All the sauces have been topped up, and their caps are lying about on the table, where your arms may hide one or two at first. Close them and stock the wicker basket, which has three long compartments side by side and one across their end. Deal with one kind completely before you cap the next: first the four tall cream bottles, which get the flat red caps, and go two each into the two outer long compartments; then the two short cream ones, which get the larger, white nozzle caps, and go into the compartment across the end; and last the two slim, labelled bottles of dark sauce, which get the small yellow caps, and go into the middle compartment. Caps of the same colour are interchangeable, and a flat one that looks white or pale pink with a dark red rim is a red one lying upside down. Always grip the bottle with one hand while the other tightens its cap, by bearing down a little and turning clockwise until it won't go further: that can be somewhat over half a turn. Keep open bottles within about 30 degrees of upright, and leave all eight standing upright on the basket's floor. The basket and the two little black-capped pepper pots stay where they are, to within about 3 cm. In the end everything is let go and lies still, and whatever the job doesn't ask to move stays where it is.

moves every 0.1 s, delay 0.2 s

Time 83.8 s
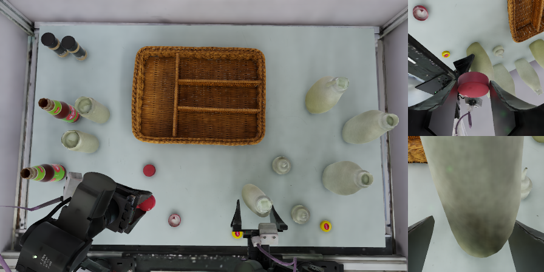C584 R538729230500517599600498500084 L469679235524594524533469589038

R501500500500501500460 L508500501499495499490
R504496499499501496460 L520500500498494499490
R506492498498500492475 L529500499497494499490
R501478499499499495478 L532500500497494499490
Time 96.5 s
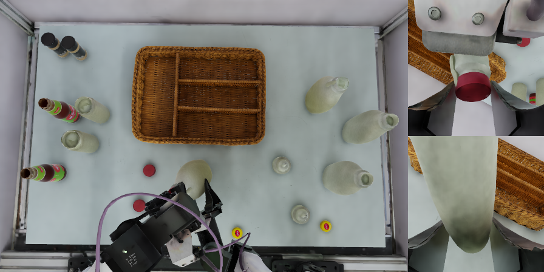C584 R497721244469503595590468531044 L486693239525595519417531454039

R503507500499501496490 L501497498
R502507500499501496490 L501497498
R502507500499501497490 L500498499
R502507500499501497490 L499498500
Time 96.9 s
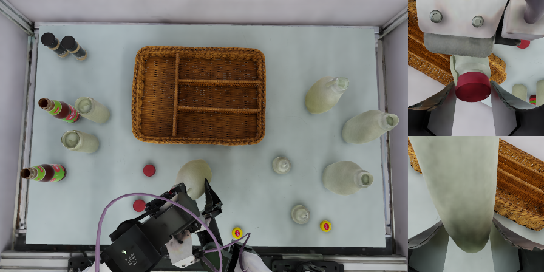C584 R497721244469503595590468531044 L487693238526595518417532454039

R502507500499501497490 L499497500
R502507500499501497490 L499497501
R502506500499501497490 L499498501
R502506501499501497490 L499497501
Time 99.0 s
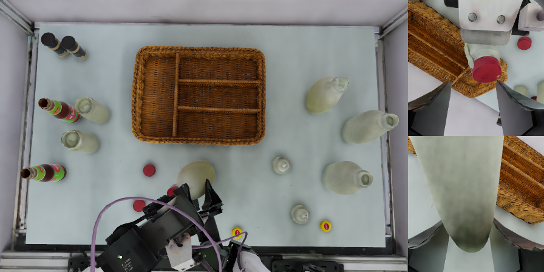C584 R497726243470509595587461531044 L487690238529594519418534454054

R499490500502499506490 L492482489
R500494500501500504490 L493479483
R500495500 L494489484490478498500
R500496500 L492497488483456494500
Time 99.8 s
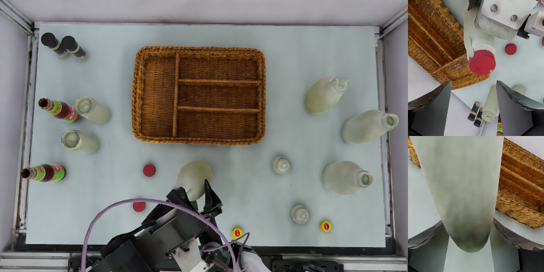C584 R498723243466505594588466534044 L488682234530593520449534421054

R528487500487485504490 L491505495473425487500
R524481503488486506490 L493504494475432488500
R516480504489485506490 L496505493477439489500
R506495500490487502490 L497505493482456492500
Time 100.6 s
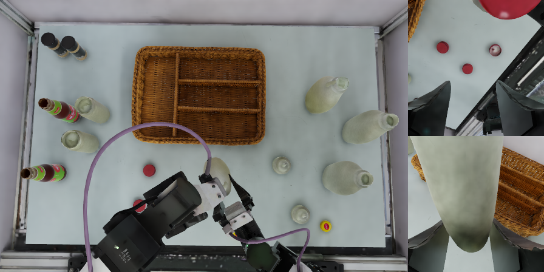C584 R513709246448512585583484553044 L486683234528594520559500419054

R488461524497491507490 L500503497484460491500
R481458529498490507490 L501503497483457491500
R480460536497488506490 L499504497481451490500
R481468545496489505490 L499504497481449489500
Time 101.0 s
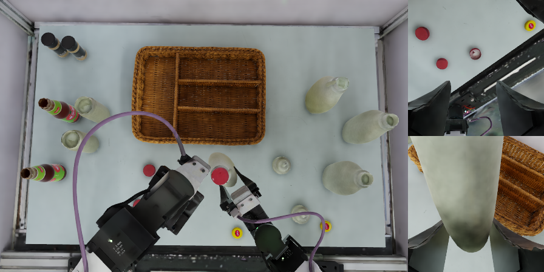C584 R515705252443517581580489559044 L486683234528594520585486449054

R481478546495489503490 L499504496480448489500
R479485546494488501490 L499500497482447488500
R480489531495489501490 L500498498487460490500
R480487531496489501490 L500498499487459490500
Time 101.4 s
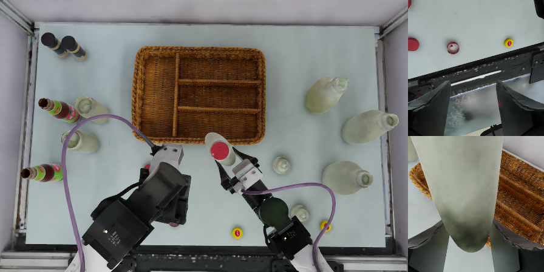C584 R513699268439520577577494563044 L486684233526595518596473502054

R481486535497489502490 L501499500486457489500
R480484545497488502490 L500501500484451488500
R484485537499491502490 L499501501488462491500
R486488536498490501490 L499496500492475494500
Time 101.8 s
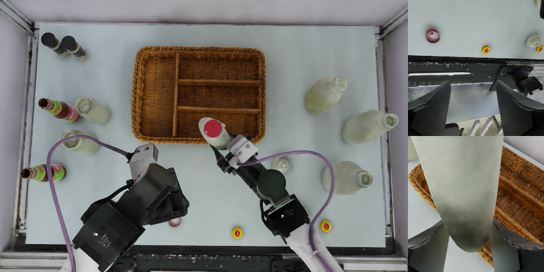C584 R510698278434524571573498569044 L486684233527595518585468542054

R484490535498489501490 L498492499495486496500
R481489544497486501490 L496490497496492498500
R486490535499490501490 L495491497497496499500
R488494534498490500490 L491490502498495499500
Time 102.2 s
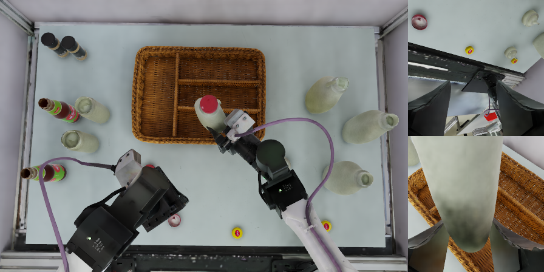C584 R507698288430526566569501573044 L486683233527594519576467556054

R487496533497488500490 L487494507498493499500
R482495542497486501490 L484494511498491498500
R485497547498486502490 L481498518498488498500
R489500545497487502490 L480502522498487499500
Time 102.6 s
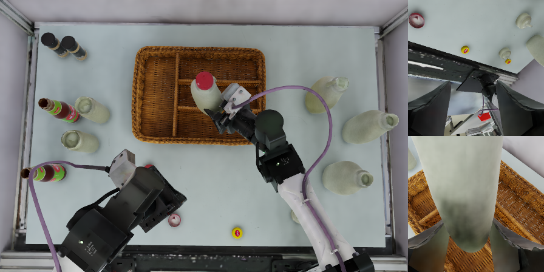C584 R505698300426528561564503577044 L484680235528594521572465560054

R490501542497487501490 L478505526498485499500
R490499528497488501490 L484505520498489499500
R490498523498489502490 L485517520497489501500
R490498520499489502490 L486530519494488502500
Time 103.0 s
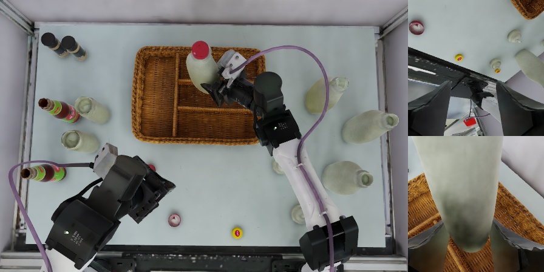C584 R504700316422528556559505580044 L478680241526593524563465569054

R489496526500488503490 L483542521492486504500
R492497524501490503490 L482546520492485504500
R496500517500491503490 L483547519493486504500
R499501509499492502490 L483550517493486505500
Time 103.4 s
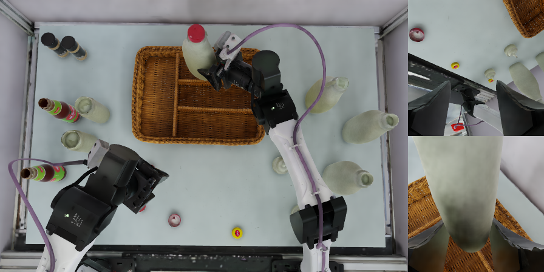C584 R501699325418526552554504584044 L474689246522595521555470578054

R497498504499493502490 L486540515495488505500
R496495500500493502490 L486540514495488505500
R495493496500493502490 L485543513494488505500
R495492495500493502490 L482552512492487506500
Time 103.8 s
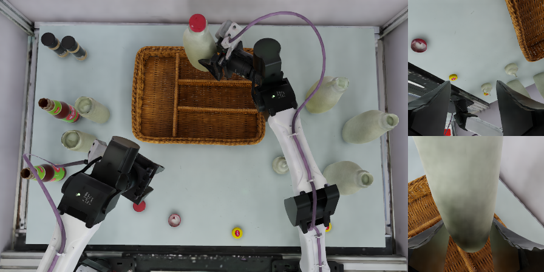C584 R502702329418526551554506584044 L471700249517597518547476585054

R496492496501494502490 L483546510493489506500
R497494496501495501490 L483546509493489506500
R497495496500495501490 L483546507493489506500
R497495496500495501490 L481551505492488507500
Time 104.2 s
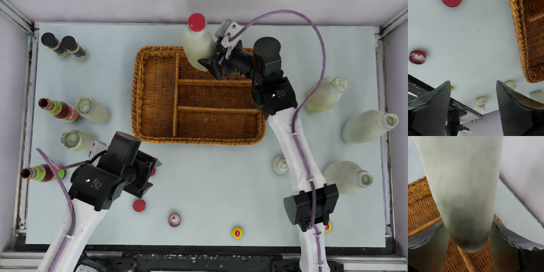C584 R501701329417525549552506585044 L468713251512598513538484591054

R498496497500496501490 L482546503492490507500
R500499497 L483542502492491506500
R501502499 L483536501493492506500
R501503500 L483534499493492506500
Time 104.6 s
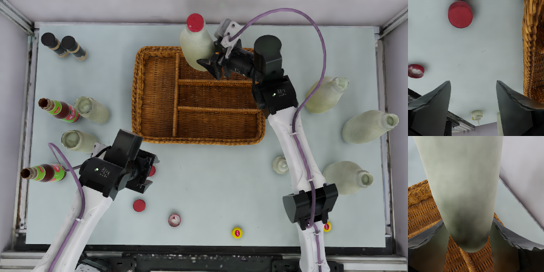C584 R500699328414524546548506587044 L466724252508599508532490594054

R501502501 L483532496493493506500
L485528495493494505500
L486524495494495505500
L486522494494496505500
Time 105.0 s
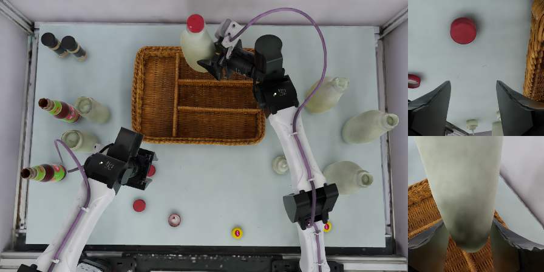C584 R501700328414525545548507588043 L464731253505600505526494596054

L486521493494496505500
L486521492493496505500
L485521492493496505500
L485521491493497505500
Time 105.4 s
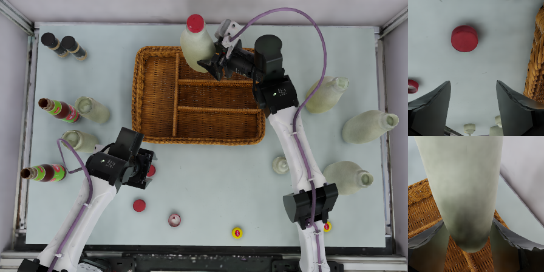C584 R501700328414525545548507588043 L463733253504600504524495597054

L486518491493497504500
L487515491494498504500
L488513492494498504500
L489512491494498504500
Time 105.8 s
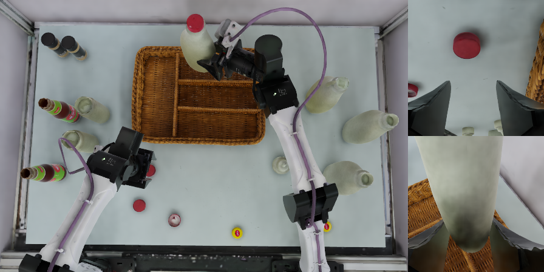C584 R501700328414525545548507588043 L462735253503600503523497597054

L489512491494498504500
L489512491494499504500
L490511491495499504500
L493507492496499503500
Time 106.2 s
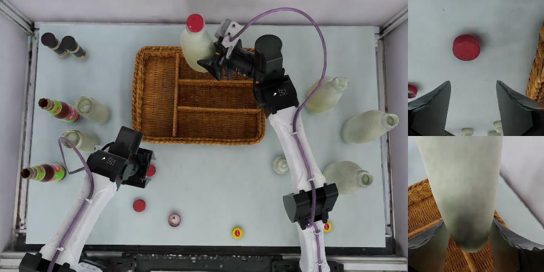C584 R501700328414525545548507588043 L461737253503600501522498598054

L496502495
L498500497
L499499498
hold
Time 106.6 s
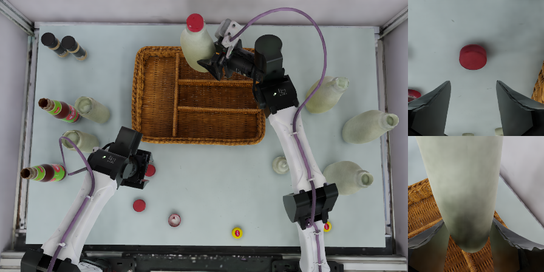C584 R501700328414525545548507587043 L459739252500600499521501598054

hold
hold
hold
hold
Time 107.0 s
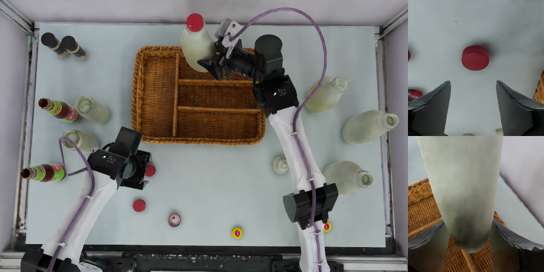C584 R501700328414525546548507587043 L459739251500600498521502598054

hold
R499502502505501502490 L500503504502500499500
R499504504509503504490 L499507508
R499518502509503504490 L498515508
R500522497507503503490 L498523507
R499508496508502504490 L500526504
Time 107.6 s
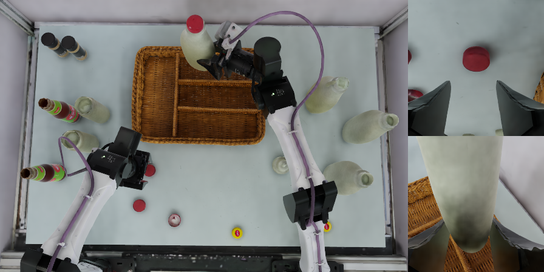C584 R501709329415524547549505587043 L458740251500600498520502598054

R498493498511501505490 L501524504
R497485499512500505490 L503517505502502499500
R496487498511500505490 L503512505502502499500
R497492496507500504490 L502509505502502499500
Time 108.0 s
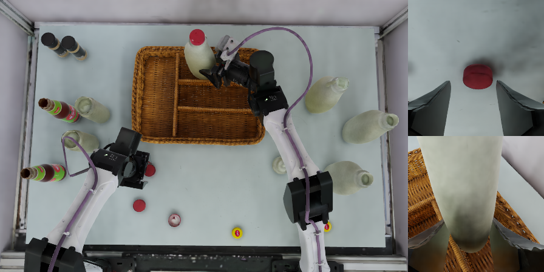C584 R502721329416524549551505586043 L457747251499600496519504598054

R497498495504500503490 L502506503502502499500
R497499495503500502490 L502505503502502499500
R497500495502500502490 L502504502502502499500
R498504495 L502503502
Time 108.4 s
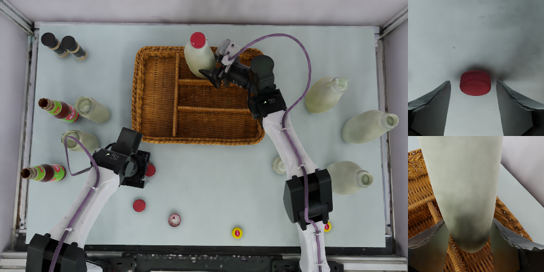C584 R501722329416520550551501586043 L458748251499600497519503598054

R498505494 L502503502
R498508494 L502502502
R498511493 L502502502
R498513494
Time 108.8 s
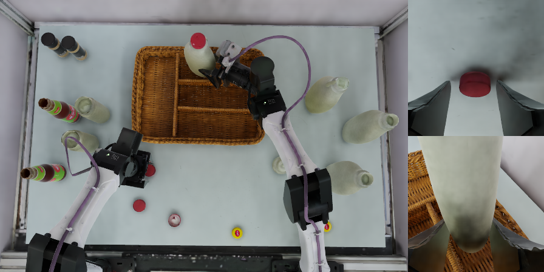C584 R501722329415518550551500586043 L458749252500600498519502598054

R498514494
R498512494
R498511494
R498513494497500500490
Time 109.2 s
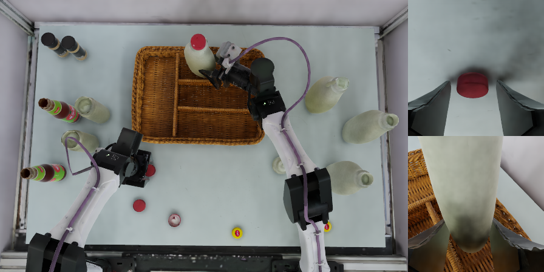C584 R501723329415517550551499586043 L458749252500600499520501598054

R498513493497500500490
R498513494497500500490
R499511494497500500490
R499505497
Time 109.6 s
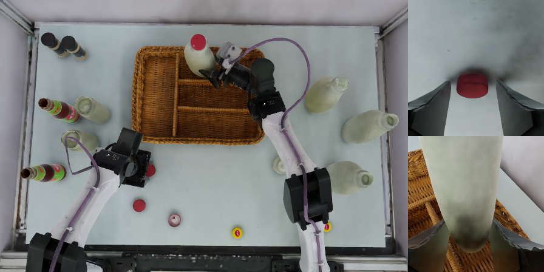C584 R502724329415518550551500586043 L458749252500600499521501598054

hold
hold
hold
R499500499499500500530 L500500499499500500472
